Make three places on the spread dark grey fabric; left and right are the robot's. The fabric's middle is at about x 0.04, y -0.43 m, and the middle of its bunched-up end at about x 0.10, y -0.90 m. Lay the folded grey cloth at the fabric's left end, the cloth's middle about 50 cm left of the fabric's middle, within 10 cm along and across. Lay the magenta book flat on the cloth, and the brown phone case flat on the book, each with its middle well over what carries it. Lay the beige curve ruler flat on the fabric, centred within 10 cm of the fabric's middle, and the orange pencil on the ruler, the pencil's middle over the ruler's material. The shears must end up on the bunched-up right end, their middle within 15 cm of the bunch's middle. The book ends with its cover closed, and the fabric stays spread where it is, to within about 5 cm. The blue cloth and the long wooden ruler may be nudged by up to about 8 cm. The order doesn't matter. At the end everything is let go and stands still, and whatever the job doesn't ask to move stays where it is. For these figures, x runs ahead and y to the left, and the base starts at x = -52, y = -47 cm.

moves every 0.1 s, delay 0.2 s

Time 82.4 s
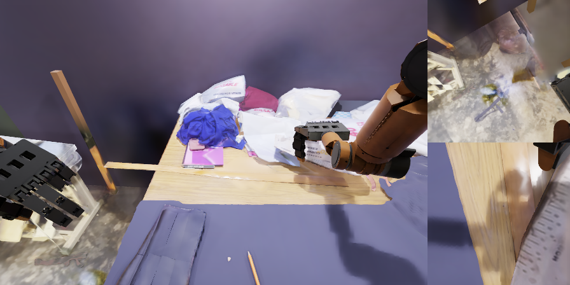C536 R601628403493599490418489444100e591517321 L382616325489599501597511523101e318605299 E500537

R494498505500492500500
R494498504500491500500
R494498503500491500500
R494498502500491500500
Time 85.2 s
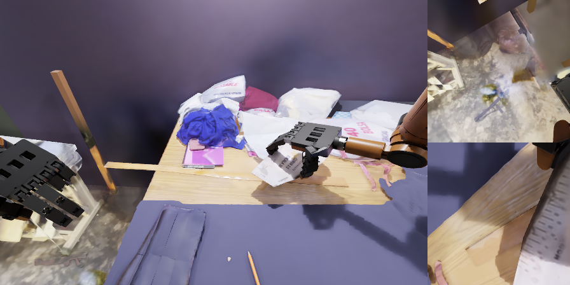C536 R579626378506599491516490402100e616514328 L382616325489599501597511523101e318605299 E500537

R501501457500482500500
R504502455500482500500
R505502454499483500500
R507502453500483500500
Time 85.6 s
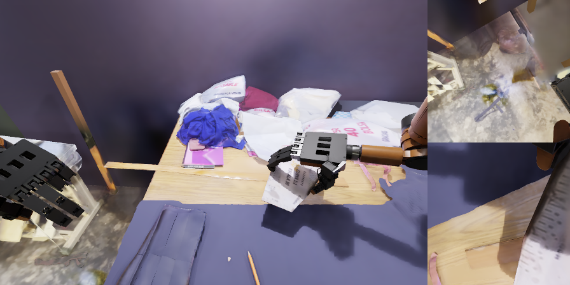C536 R578625359509599493544490411100e618515328 L382616325489599501597511523101e318605299 E500537

R508502451500482500500
R511503450499482500500
R513503449499482500500e503509506
R515504449499483500500e503510507
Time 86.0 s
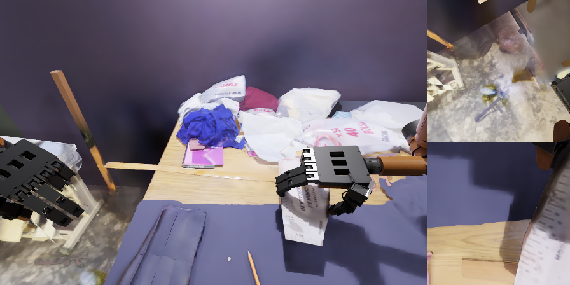C536 R582626338510599496566490426100e618518331 L382616325489599501597511523101e318605299 E500537

R516504450500484500500
R519505450499483500500
R520506450499483500500
R521509452499484499500
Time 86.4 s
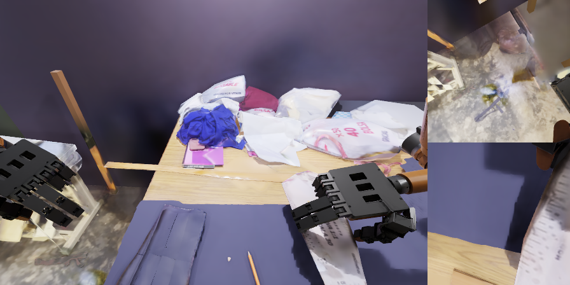C536 R589628316511599499584490446100e618524334 L382616325489599501597511523101e318605299 E500537

R522510452499484499500
R521518458499486500500
R520525463498488500500
R511524479499494500500
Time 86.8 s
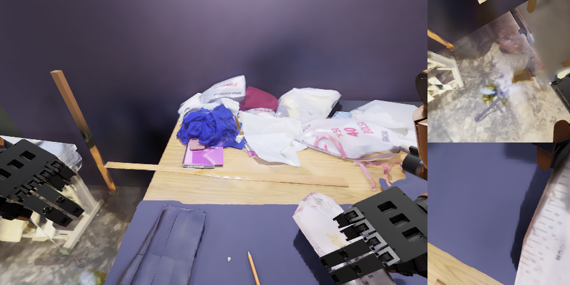C536 R598633296511599502595490469100e618534338 L382616325489599501597511523101e318605299 E500537

R502521495
R500513500
R500506499
R500505500
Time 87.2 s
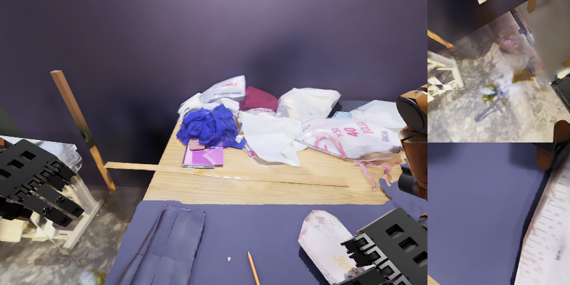C536 R602642288511599502597490477100e619547342 L382616325489599501597511523101e318605299 E500537

R500505500
R500504500
R500504500
R500503500
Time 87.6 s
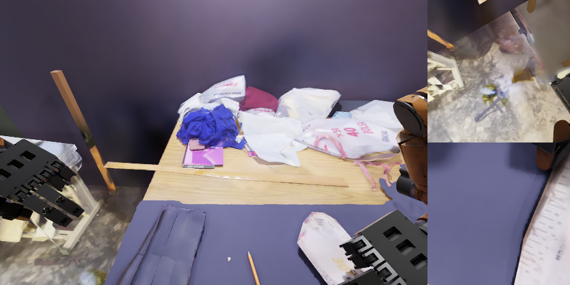C536 R602644288511599502597490477100e619549342 L382616325489599501597511523101e318605299 E500537

hold
hold
hold
R502499500500500500521
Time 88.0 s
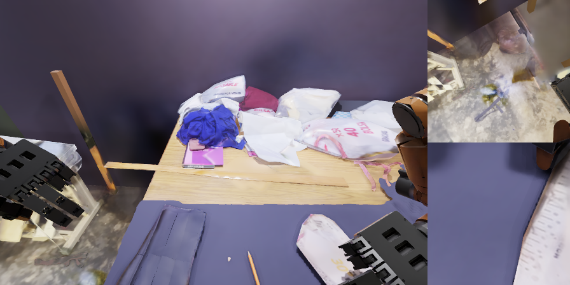C536 R602645288511599502597490477100e619550342 L382616325489599501597511523101e318605299 E500537

R504497500500500500521
R504495500500500500528
R503494501500500500521
R502481501500500500507
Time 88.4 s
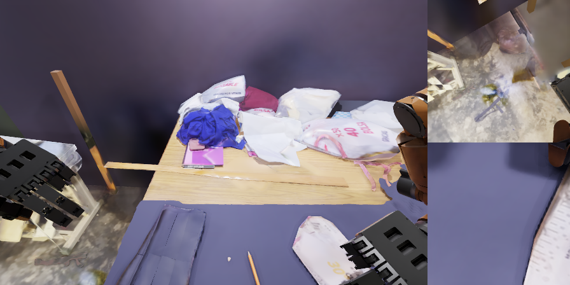C536 R603644288511599502597490477133e620547342 L382616325489599501597511523101e318605299 E500537

R501468500
R500465501
R499465501
R500481501
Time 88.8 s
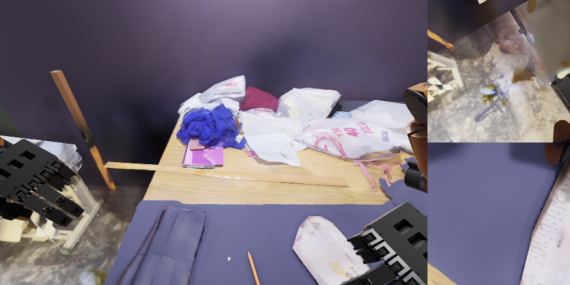C536 R604632288511599501597489477140e619539340 L382616325489599501597511523101e318605299 E500537

R500496501
hold
hold
R492500502500498500491
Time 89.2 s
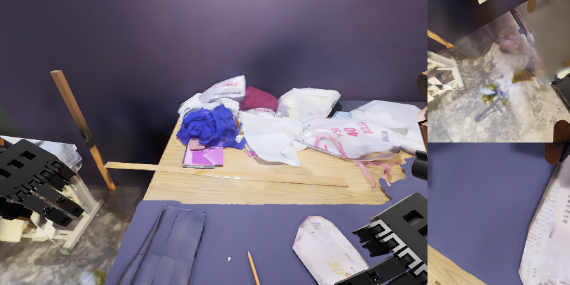C536 R603628289511599502597490477140e618532337 L382616325489599501597511523101e318605299 E500537

R484500504500497501491
R475500506500496503500
R468500507499495504500
R457500510499493504472
R449499512499492505472
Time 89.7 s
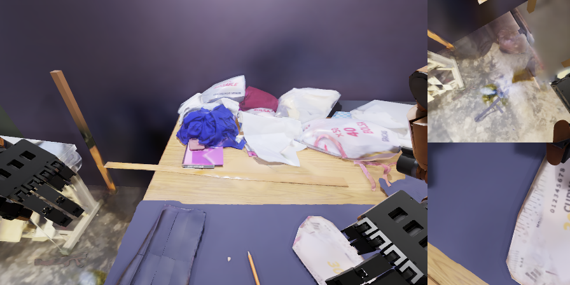C536 R595628290509600501598492481131e611531336 L382616325489599501597511523101e318605299 E500537

R447499511499491506472
R447500511499491505472
R447500511499491505472
R447500512499491506473
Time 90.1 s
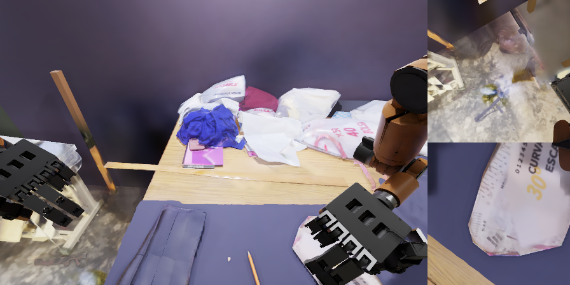C536 R574628295502600499600498493075e598529331 L382616325489599501597511523101e318605299 E500537

R459500509499493505480
R470500506499495503480
R473500505499496502500
R473500506499496503500
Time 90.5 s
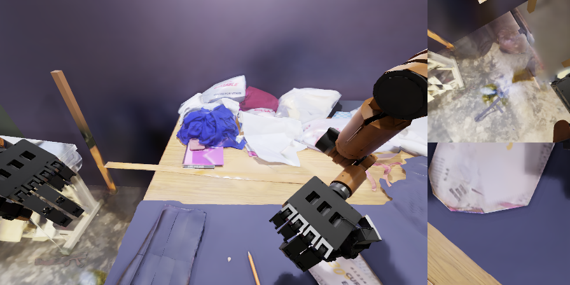C536 R554628300495600497600505504027e589530328 L382616325489599501597511523101e318605299 E500537

R473501506499496503500
R474501505499496503500
R474501505499495502500
R473501506499495502500
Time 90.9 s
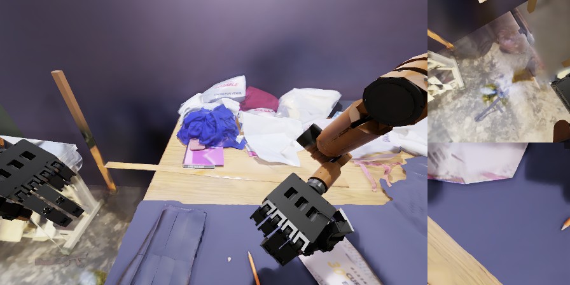C536 R543628302492600495599509510028e585534327 L382616325489599501597511523101e318605299 E500537

R476504505499496503500
R479507504499497502500
R480507504499497502500
R480506504499497502500
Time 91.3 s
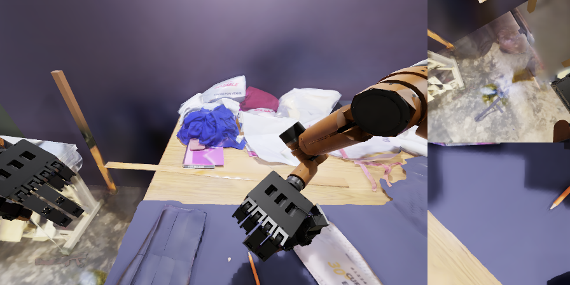C536 R531630305489599492598512516028e581540328 L382616325489599501597511523101e318605299 E500537

R489504502
R497501500
hold
hold
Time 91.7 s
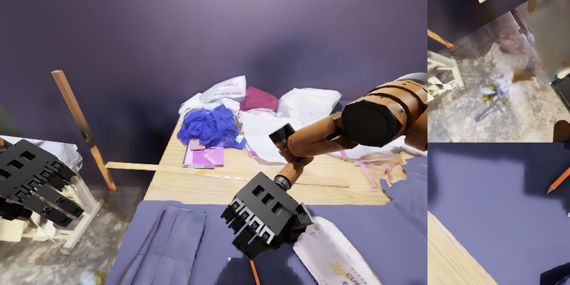C536 R526631306488599491597514519028e580545328 L382616325489599501597511523101e318605299 E500537

hold
R499506498
R498512497
R498513497
R498513497500499500500
R498512497
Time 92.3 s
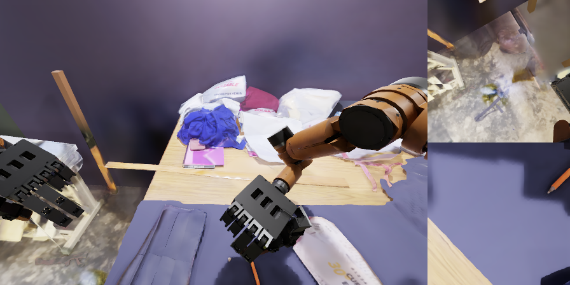C536 R525634305487599491597514519028e579547328 L382616325489599501597511523101e318605299 E500537

R498511498
R499510498
R499508498
R499507499
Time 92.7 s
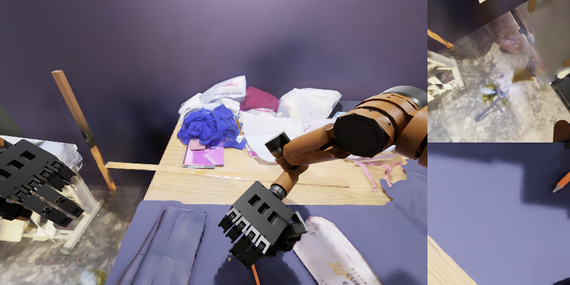C536 R524639304488599491597514520028e579552328 L382616325489599501597511523101e318605299 E500537

R500507499
R500507499
R500506500e504507504
R500505500e505507505
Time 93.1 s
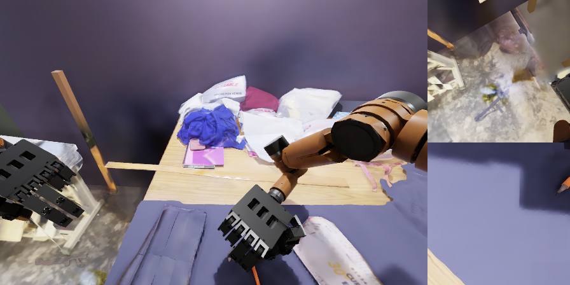C536 R524642304488599491597514520028e579555329 L382616325489599501597511523101e318605299 E500537

R499504500
R500504500
R500504500
R500504500
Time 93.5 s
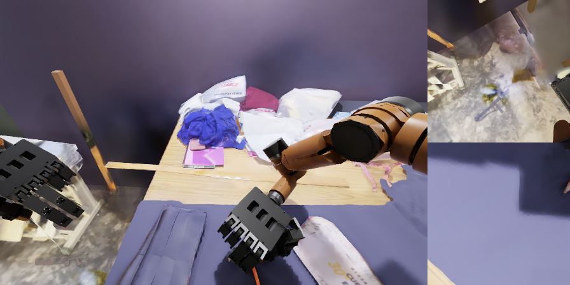C536 R524645304488599491597514520028e580556330 L382616325489599501597511523101e318605299 E500537

R500503500
R500503500
hold
R500501500
